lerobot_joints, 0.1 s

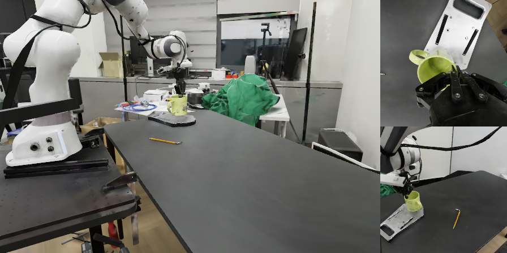R joints 40 41 -14 -92 10 132 66, 621 316 132, 2 -2 -100, 69 72 0, 6. Camera 13 -941 413, 44 84 -30, 88 -47 -2
{"j1.pos": 39.6, "j2.pos": 40.8, "j3.pos": -14.4, "j4.pos": -92.1, "j5.pos": 9.9, "j6.pos": 132.5, "j7.pos": 66.0, "grip.pos": 7}

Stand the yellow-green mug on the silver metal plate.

{"j1.pos": 40.2, "j2.pos": 45.5, "j3.pos": -14.3, "j4.pos": -85.3, "j5.pos": 12.7, "j6.pos": 129.4, "j7.pos": 74.5, "grip.pos": 0}
